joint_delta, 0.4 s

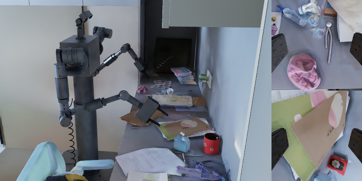R joints 97 -112 -96 -103 -13 50 -73, 506 -187 68, 82 10 -57, 56 7 82, 78. L joints 93 113 -86 -137 7 93 -11, 377 433 163, 59 -1 -81, -2 -100 0, 78. Camera 516 -1836 860, -10 93 -34, 99 11 0

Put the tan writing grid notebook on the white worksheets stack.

R480499492455504527491501 L493498498501498506498500
